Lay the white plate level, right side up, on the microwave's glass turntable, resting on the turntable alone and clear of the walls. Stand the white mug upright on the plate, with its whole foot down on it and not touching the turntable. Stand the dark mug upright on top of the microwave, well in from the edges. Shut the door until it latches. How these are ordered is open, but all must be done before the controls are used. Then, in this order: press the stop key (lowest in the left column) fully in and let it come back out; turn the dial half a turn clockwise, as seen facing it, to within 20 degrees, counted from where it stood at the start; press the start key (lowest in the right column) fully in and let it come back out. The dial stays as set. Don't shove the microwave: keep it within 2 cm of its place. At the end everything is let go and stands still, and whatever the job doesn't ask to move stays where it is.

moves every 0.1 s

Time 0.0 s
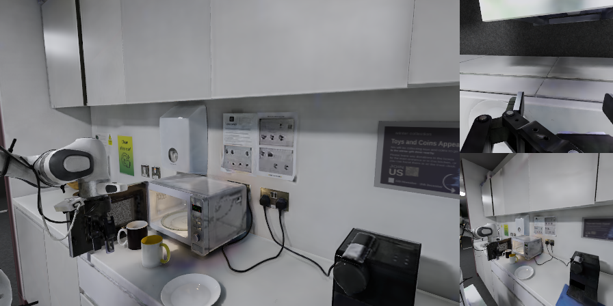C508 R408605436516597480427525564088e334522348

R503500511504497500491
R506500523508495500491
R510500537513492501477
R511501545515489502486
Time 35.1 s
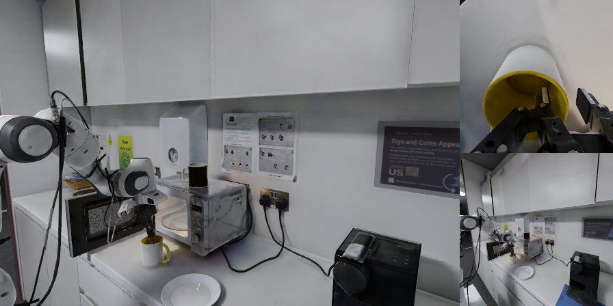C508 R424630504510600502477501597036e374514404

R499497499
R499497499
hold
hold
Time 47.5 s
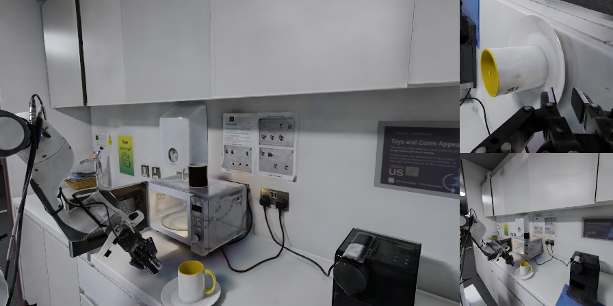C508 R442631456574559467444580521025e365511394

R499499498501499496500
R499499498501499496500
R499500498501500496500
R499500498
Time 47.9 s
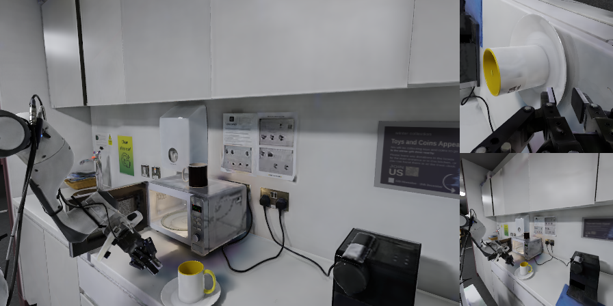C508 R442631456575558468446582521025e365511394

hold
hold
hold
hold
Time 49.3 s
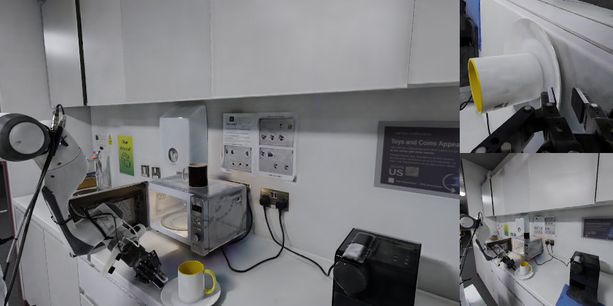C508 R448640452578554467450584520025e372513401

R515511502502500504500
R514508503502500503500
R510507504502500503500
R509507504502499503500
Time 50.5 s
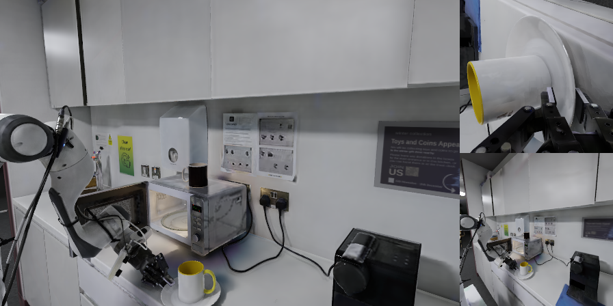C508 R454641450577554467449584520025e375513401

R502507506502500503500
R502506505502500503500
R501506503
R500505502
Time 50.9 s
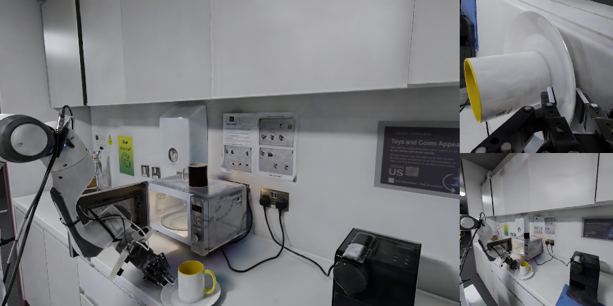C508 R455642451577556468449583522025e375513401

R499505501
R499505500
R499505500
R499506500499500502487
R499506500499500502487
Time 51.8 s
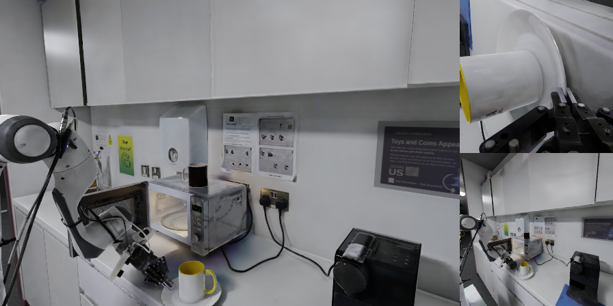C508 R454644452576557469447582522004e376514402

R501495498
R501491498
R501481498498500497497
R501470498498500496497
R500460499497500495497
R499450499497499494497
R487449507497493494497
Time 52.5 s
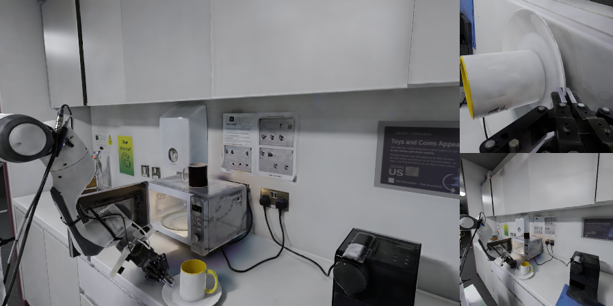C508 R455641452576557469447582521003e374513400

R474450514497487493497
R472455513497487493497
R466459513498485493497
R464462513499483493497
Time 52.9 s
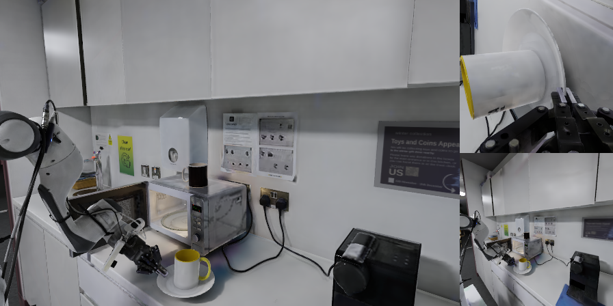C508 R446637459579557479445582514003e368512397

R467464511499483493497
R466464514499481493497
R466463517499479492497
R470463517499481491497
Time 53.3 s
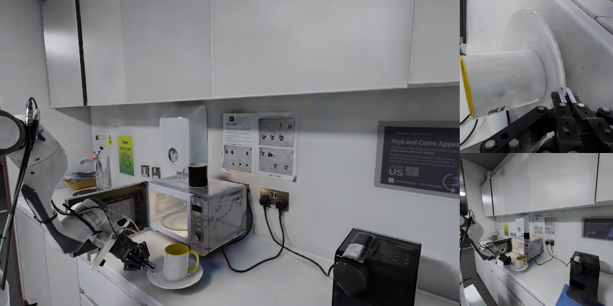C508 R435636466581558493442581504003e362511392

R470463520500480491497
R471464523500479491497
R475465521501480491497
R476465524501480491497
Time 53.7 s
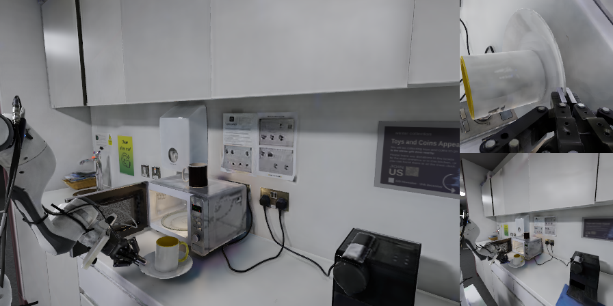C508 R425635473581559509442581494003e358510389

R476465527501479491497
R479465526501481491497
R479465530502480491497
R479465534502480491497
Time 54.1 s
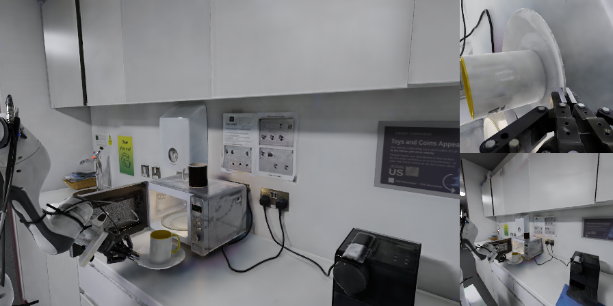C508 R416634482577559524444581483003e356510387

R482465533502481491497
R483465538503481491497
R484465541503481491497
R485466542504482491497
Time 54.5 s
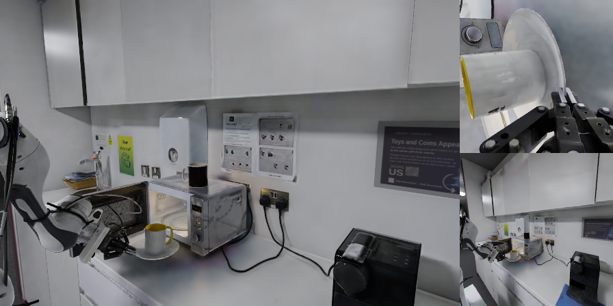C508 R410632491572558538448581473003e356510387

R490469533504487492497
R491471530504489493497
R492473528504490493497
R492473528504490494497
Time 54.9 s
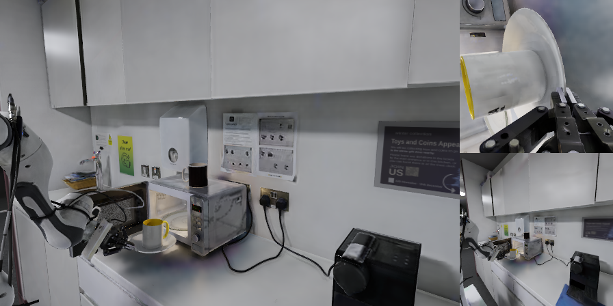C508 R407631497568558545452582467003e357510389

R494472526505491494497
R495472524505493494497
R497472522505494494497
R497473521506495494497
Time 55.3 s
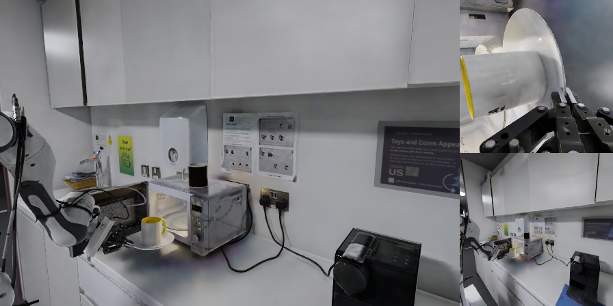C508 R404631501565558550455582464003e358510390

R497473520506495494497
R497472520506495495497
R497472518506496495497
R499472516506497495497
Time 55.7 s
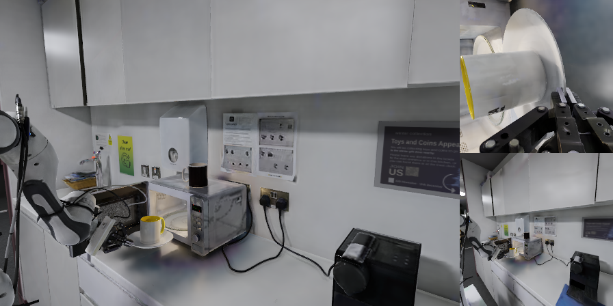C508 R403631503563558552456581462003e359511391

R500472513506498495497
R501472512506499495497
R501472511506499495497
R502472511506499494497
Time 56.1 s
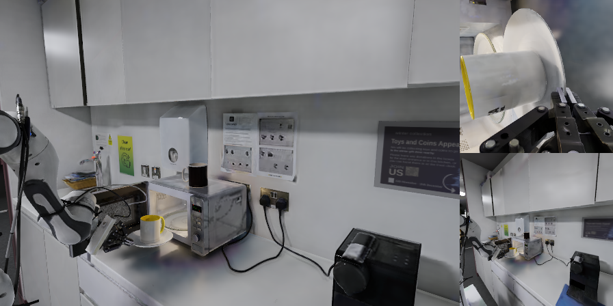C508 R403630504562557553457582462003e359511391

R502474509506499495497
R501478505505500495497
R501485500504501496497
R501492498502501497497
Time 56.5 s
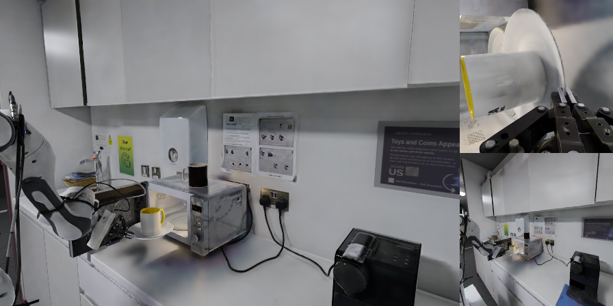C508 R403623508564553556460585466003e358510390

R501498496
R501503494
R501505495
R501504497
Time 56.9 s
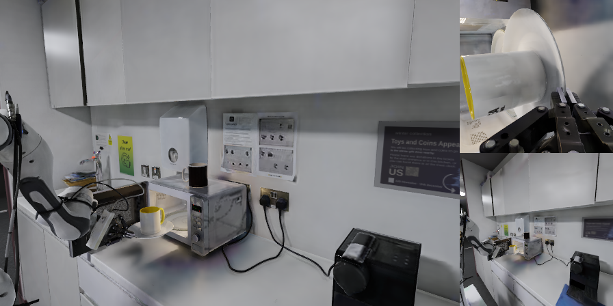C508 R403623506565552556461586466003e357510389

R500502499
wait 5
R506500511500499500497
R510500522
R517501535500497500497
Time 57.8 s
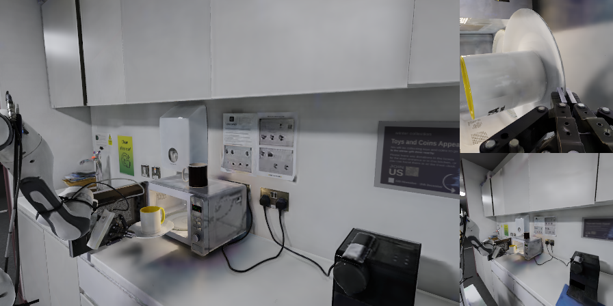C508 R404622508565551557462586466003e358510390

R521504546500496501497
R521508545499496502497
R523512548498496502497
R524514549497495502497
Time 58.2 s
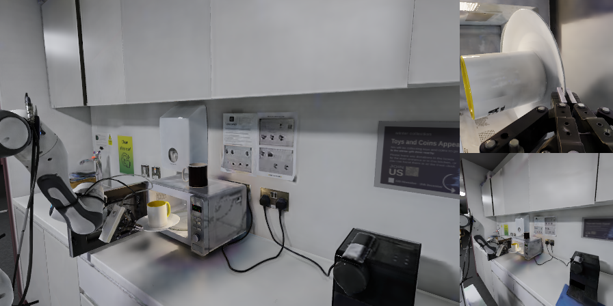C508 R409621518564549559463587467003e363511397

R522514545497495502497
R525514546497494502497
R528514547496494502497
R524514540496494502497
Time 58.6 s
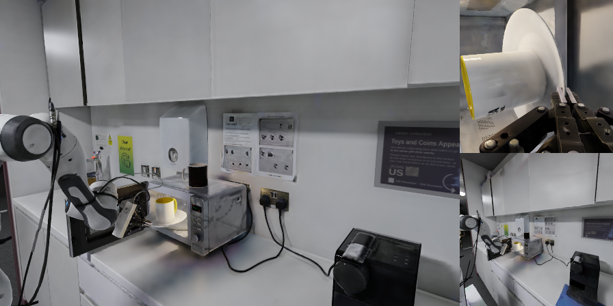C508 R416621530562548561464588467003e371514405

R527514541495493502497
R529515541495492502497
R523515534496493502497
R527516535496493502497
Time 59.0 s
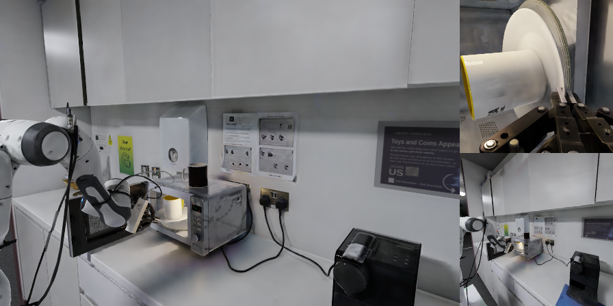C508 R423621539561548563466588466003e377517412

R528517536496493502497
R524516531495493502497
R524516530495493502497
R523517528495493502497
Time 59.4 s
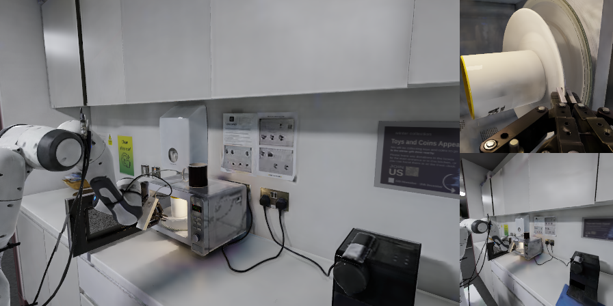C508 R429621547559549565466587465003e383521416

R521517527496493502497
R519517524496494502497
R514517518496494502497
R510520515495495503497
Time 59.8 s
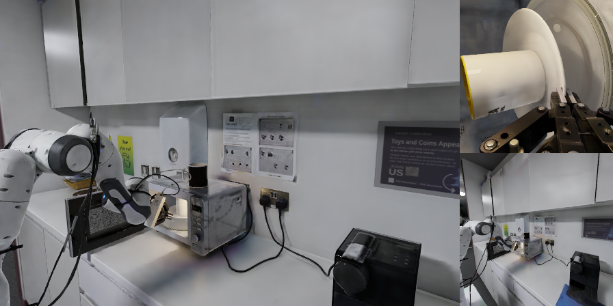C508 R434622552557549566467587464003e387524420

R507522512494495503497
R507523510494495503497
R506522508494496504497
R505523506494496504497
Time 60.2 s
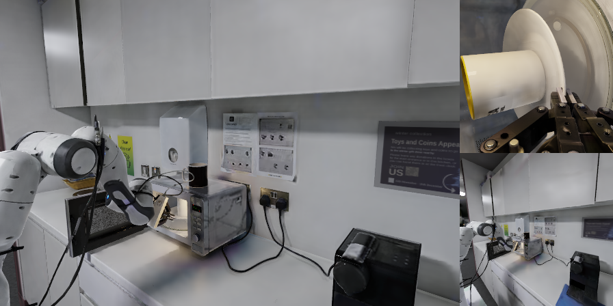C508 R435624554556551566467586462003e388526422

R504523505494497504497
R503524504494497505497
R503523503494497504497
R502520503495497504497
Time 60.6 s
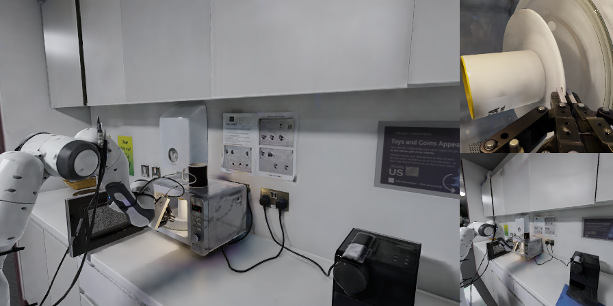C508 R436626554555553565466585460003e389527423

R502517503496497503497
R502515503496497503497
R502514503496497503497
R502515502496497503497
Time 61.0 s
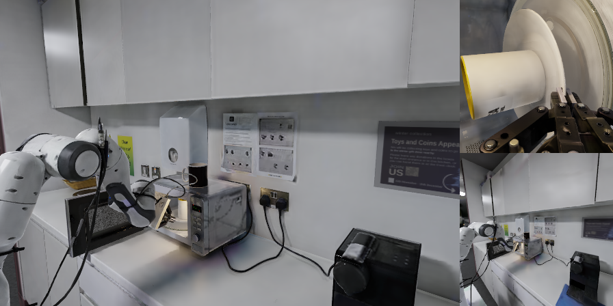C508 R436627554554554564465584459003e390528423

R502514502497497502497
R501511502498498501497
R500506502
R499501502
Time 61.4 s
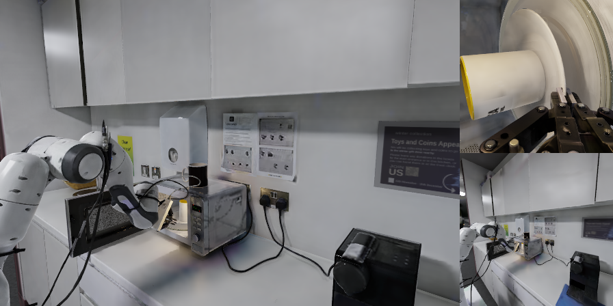C508 R437630555552556564465583456003e392530425

R498501500
R498501499
R498501498
R498501498
R498501498500500501514
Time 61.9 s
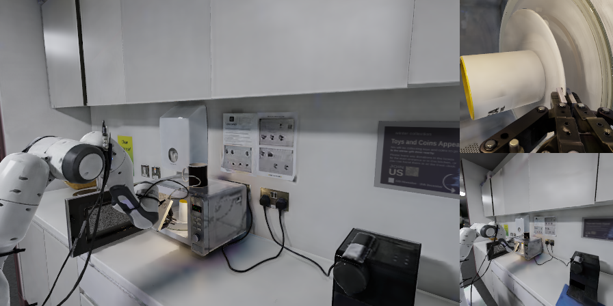C508 R437630555552556564465583456003e392530425

R498501498
R498501498500500501513
R498502496
R496502492
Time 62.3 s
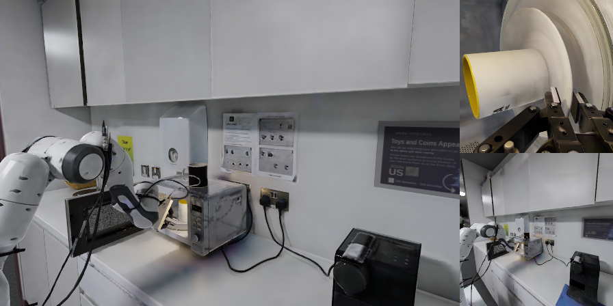C508 R436629556552556565465583456017e391530425

R493502488
R488497481
R483492474
R478486467
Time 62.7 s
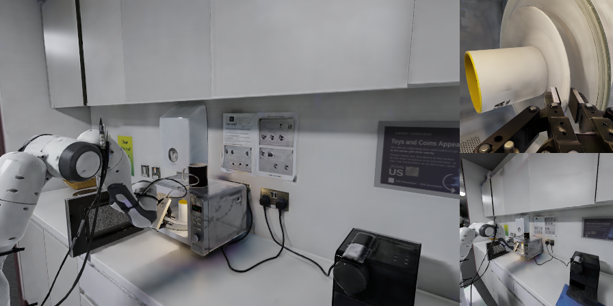C508 R434628554551556565465583456017e390527423

R474481462
R471478457
R469476453
R466468447499504499500
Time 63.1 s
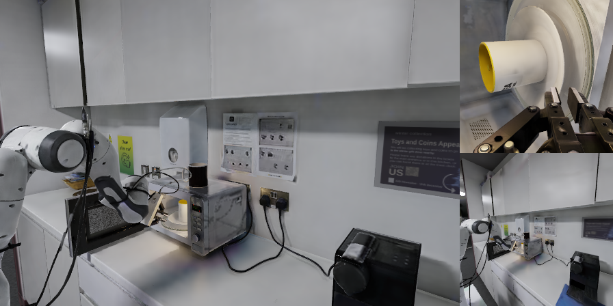C508 R427620546550556566466583456017e382520415

R463461443498504498500
R472450455495507490500
R484443467492508483500
R495442481489510477491
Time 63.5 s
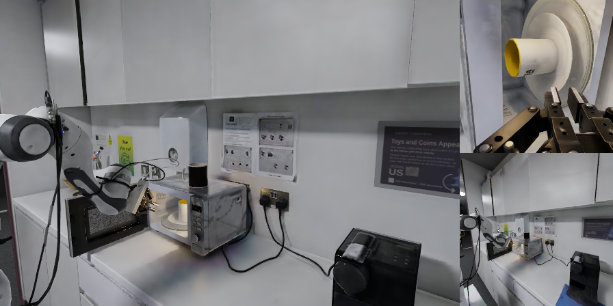C508 R419602539558553562470585456016e371513403

R501446490487511475491
R495455495484510476489
R489461499482509477500
R476467502479507478495
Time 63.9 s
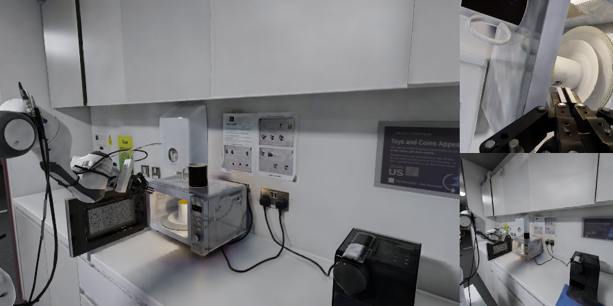C508 R416584539574543551487584448003e364512398

R467471504477506480500
R461480504477504483500
R460488505478504487500
R465495505479503490500
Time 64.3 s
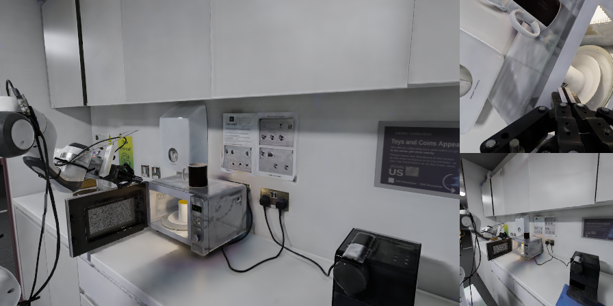C508 R402573540583537543501574433002e361512400

R465500505480503492500
R464502505479503493498
R461502505479503493498
R458502505479503493498
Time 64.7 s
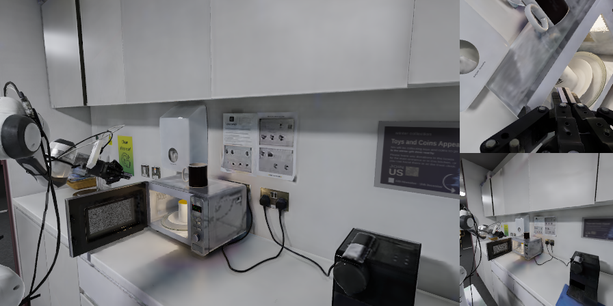C508 R390569541586536537508562422002e360514404

R457502505479503494498
R456503505478503495498
R470506504483503497498
R470509504483504497498
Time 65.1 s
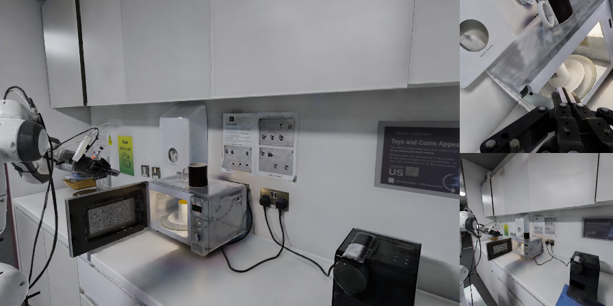C508 R377567542588535532512549414002e359516412

R469510503482504497498
R462509504480504496498
R465524503482503496498
R473535503485503497498
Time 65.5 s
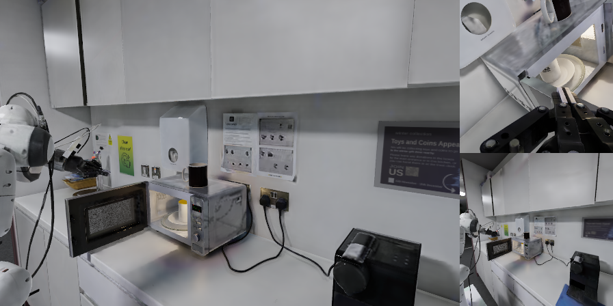C508 R366568542589536527514535407002e357520419

R484542503488503497498
R494533503491503498498
R500528502494503498498
R503523500496503498498
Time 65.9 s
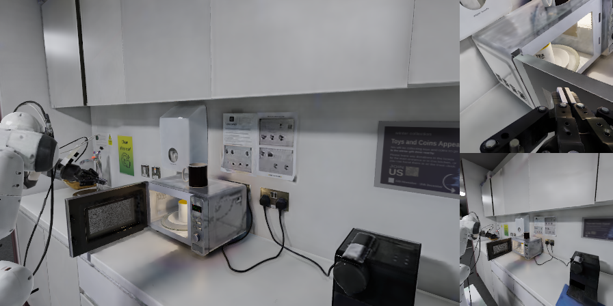C508 R362578543590537524514528405002e356524425

R504521498497503498498
R504520497498503498498
R504518497499503498498
R504517496500503498498
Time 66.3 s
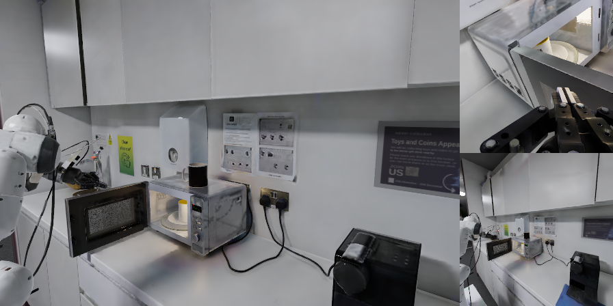C508 R362582544589538523514526405002e357525427

R504517496500503497498
R504517496500503497498
R504517495501503497498
R504515495501503497498
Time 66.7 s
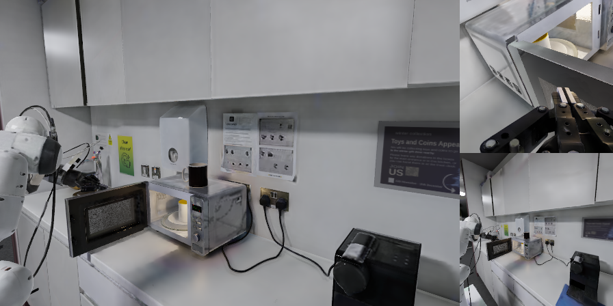C508 R362585544590538523513526404002e357526428

R504512495501503497498
R504509495501503497498
R504507495501503497498
R504507495501503497498
